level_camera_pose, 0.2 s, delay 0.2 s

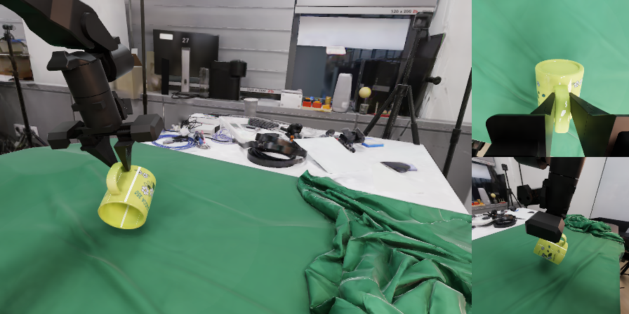R -207 203 474, 15 97 21, 99 -15 -3, 14. Camera 352, 2 34 94, 100 -6 0
R448551369515597521599485497014

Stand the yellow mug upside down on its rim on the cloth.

R453551369518577561598491482000
